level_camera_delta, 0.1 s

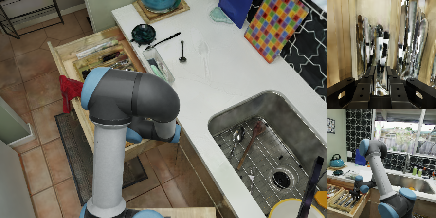R -116 1195 612, -6 99 13, -45 -15 88, 16. Camera 1058, 0 86 51, 100 0 0

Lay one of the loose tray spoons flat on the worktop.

R499508497500500501500
